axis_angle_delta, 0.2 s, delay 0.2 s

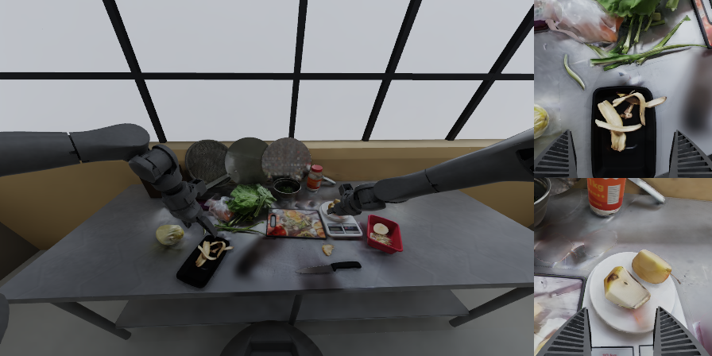R 625 -353 88, 58 -12 -80, -3 -99 13, 81. L 448 286 169, 15 -6 -99, -35 -94 0, 119. Base. Camera 53 24 673, 84 0 -54, 0 -100 0

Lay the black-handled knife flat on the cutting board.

right position: -5.6 1.1 0.1; rotation: -0.15 0.27 0.95 22.4; gripper: 8.3
left rotation: -0.36 0.84 0.42 0.1
base: 0.0 0.0 0.0
